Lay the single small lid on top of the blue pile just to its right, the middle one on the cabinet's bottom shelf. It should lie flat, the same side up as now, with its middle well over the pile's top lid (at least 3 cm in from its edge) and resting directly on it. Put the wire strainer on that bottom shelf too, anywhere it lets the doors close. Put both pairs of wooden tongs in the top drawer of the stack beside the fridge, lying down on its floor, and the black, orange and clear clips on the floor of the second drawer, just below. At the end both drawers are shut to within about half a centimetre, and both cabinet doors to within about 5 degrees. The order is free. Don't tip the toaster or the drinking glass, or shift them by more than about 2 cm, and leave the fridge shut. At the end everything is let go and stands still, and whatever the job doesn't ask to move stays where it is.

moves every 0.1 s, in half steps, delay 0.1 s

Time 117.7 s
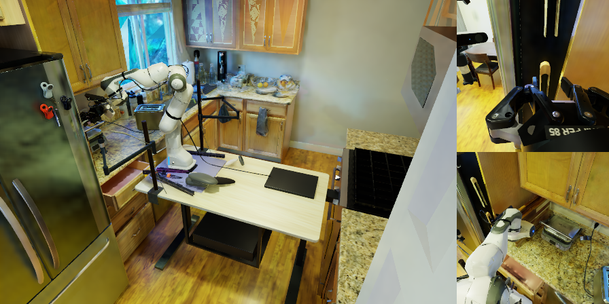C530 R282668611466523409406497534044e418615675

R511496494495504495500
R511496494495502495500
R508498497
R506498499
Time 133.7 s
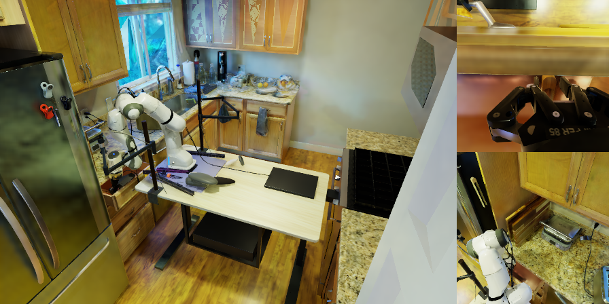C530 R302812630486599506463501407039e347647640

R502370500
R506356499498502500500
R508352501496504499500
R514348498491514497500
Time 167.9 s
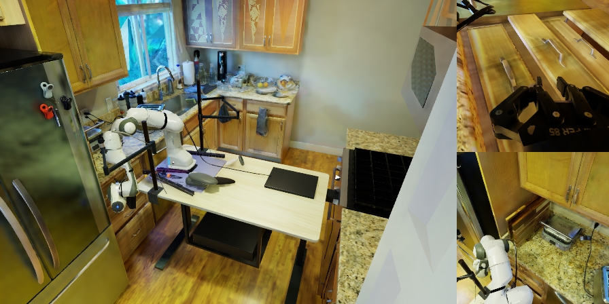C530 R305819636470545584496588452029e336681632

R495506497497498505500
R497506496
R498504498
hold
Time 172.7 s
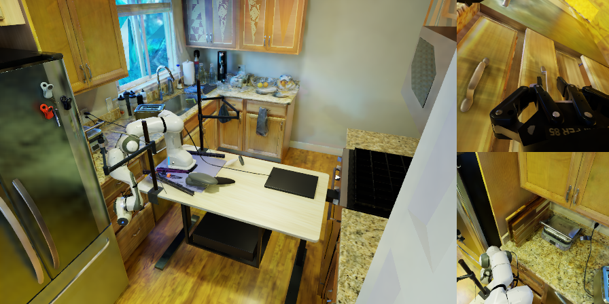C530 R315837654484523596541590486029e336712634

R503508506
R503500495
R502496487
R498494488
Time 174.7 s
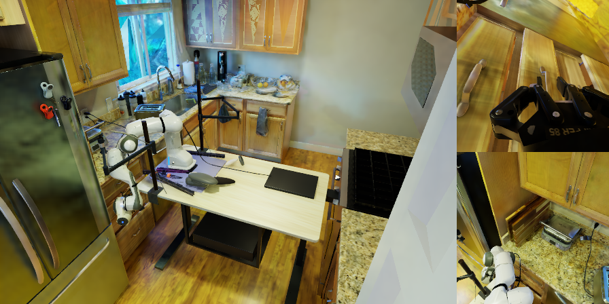C530 R314838656484522596539591486029e334715638

R481518506e509506492
R482522503e510506488
R482520503
R484518501
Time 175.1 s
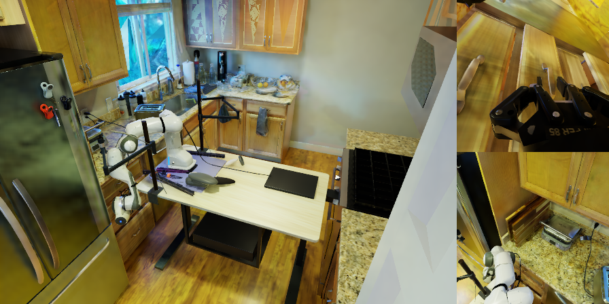C530 R311839657484523596539591485029e334715638

R487516498
R491516497
R495514497
R497514496e514508485
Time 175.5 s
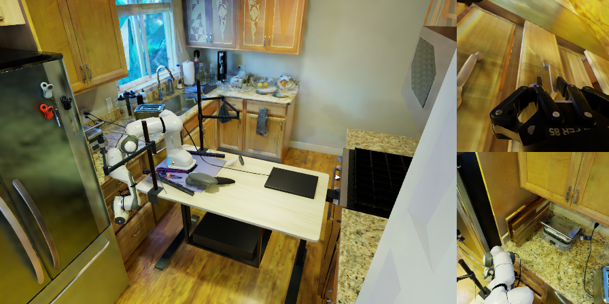C530 R308840658484523596539591485029e334715638

R497514496e514506485
R497512494
R495510495498500500470
R497508496498500500470
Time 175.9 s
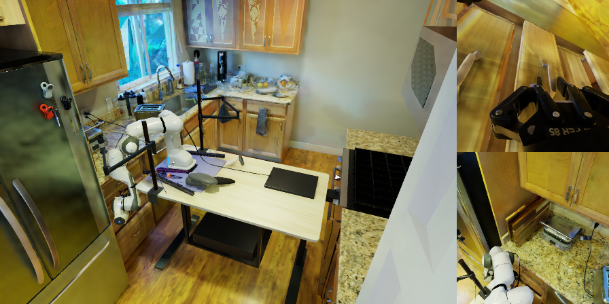C530 R308841658484523596539591485028e335716637

R498506500498502500472
R502500502500502500482
R500498502500502500485
R500498502502500500485
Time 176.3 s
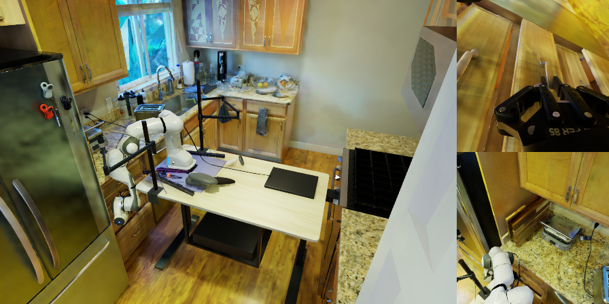C530 R308842657484524596539591484014e336716636

R500498502502500500485
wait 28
R510498498500500498490
R519498494
R527498491497500496490
R536498487497500494490
R551498481496502491490
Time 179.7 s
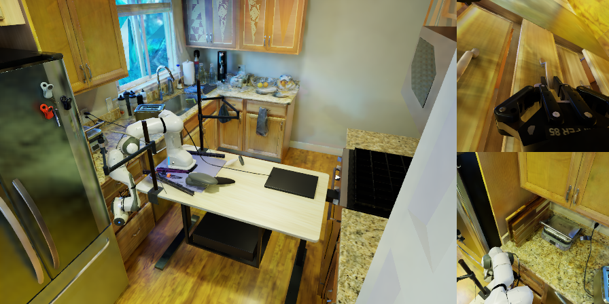C530 R308842657484523596540590485014e336716636

R565498476494502489490e509476480
R578498472493504485490e510472478
R588500468491506483490
R593500465491508481490
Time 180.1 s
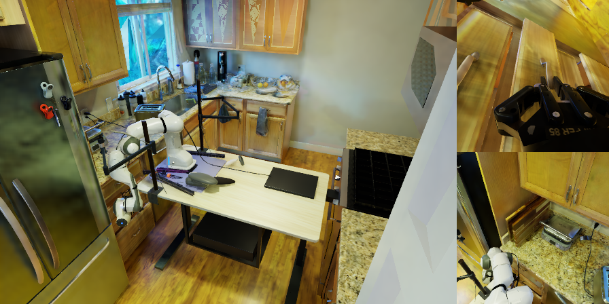C530 R313842655483523596543589486015e337716634

R595500465488508480490
R595500465488510478490
R595500463486510478490
R574502472487512482490e503466485
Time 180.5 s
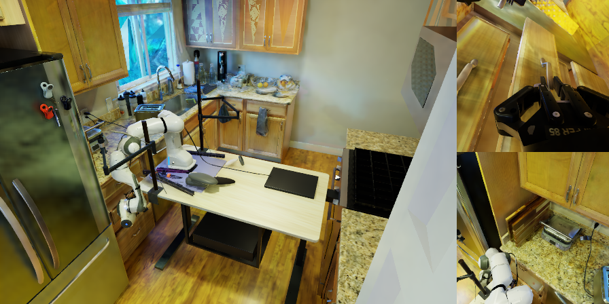C530 R323842651485525596549586485016e339715632

R570502473487512484490e505466483
R564502474487510486490
R561502477488510488490
R551502481488510490490
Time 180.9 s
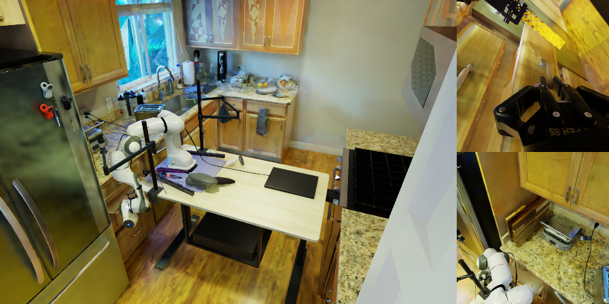C530 R330842648488527595554582483015e340713630

R549502481488510490490
R547502481488510490490
R549502481488510490490e504474487
R549502481488510490490e507474484
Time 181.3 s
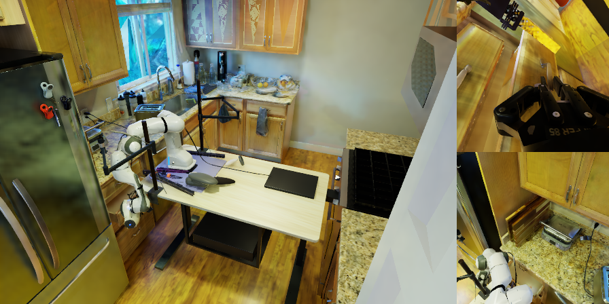C530 R333842647489528595556581483015e341712629

R551502479488510490490
R549504481490510492490
R543504482491510494490
R536504485491508494490
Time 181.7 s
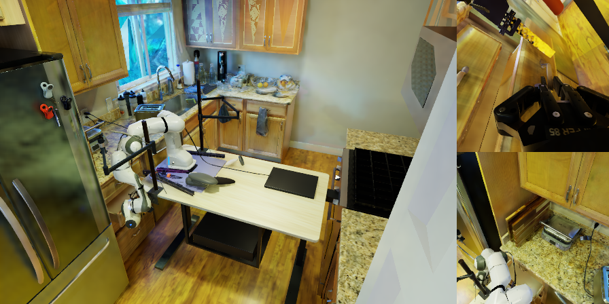C530 R337842646491529595559579482015e342712628

R530504488491508496490
R526504489491508496490
R526504489489508496490
R526504489489508496490
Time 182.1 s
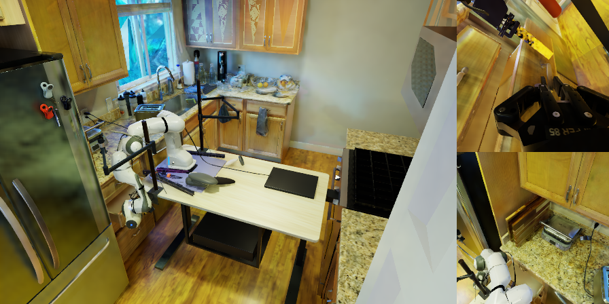C530 R338842646491529595559578481015e342711627

R525504489491508497490
R521504492491508497490
R515504493494506499490
R511504494494506501490
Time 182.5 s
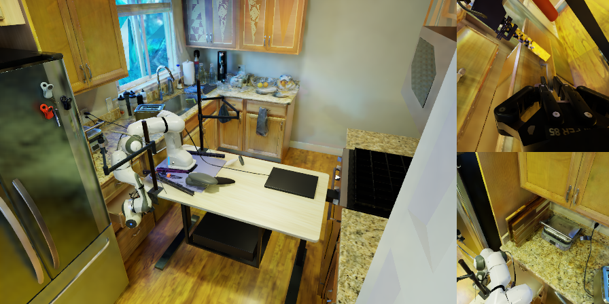C530 R340842645493531595560577479015e342710627

R508504497496504501490
R504504497
R502504500
R500504500
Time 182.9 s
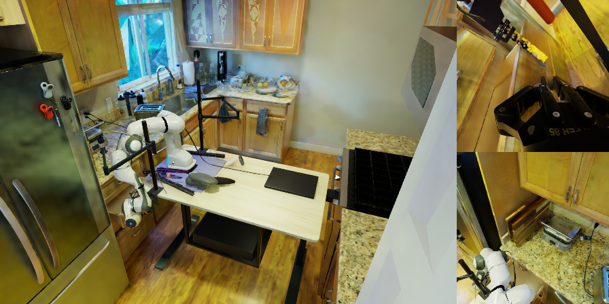C530 R341842644495533594561576477014e342709627

R500504500
R500504500498502502514
R500504500498502502513
R500504500498502502513
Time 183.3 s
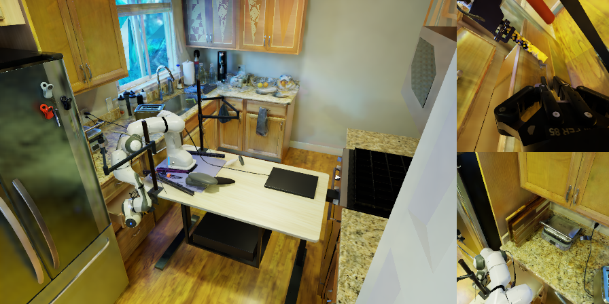C530 R341842644495533594561576477014e342709627

R491502497499500504507
R485500495
R485500495
R485500495
